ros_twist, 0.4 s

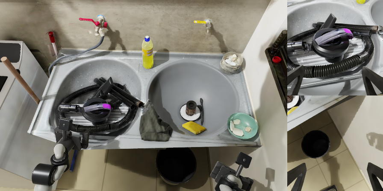R 540 -398 102, 52 -23 -82, -41 -91 -1, 90. L 640 237 159, 88 -11 -47, -13 -99 0, 89. Base. Camera 316 -95 963, 54 8 -84, 12 -99 -2

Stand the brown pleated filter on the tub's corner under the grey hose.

right_twist: {linear: {x: 0.000, y: 0.000, z: 0.000}, angular: {x: 0.00, y: 0.00, z: 0.00}}
right_gripper: {position: 0.089}
left_twist: {linear: {x: 0.000, y: 0.000, z: 0.000}, angular: {x: 0.00, y: 0.00, z: 0.00}}
left_gripper: {position: 0.089}
cmd_vel: {linear: {x: 0.047, y: 0.014}, angular: {z: -0.005}}
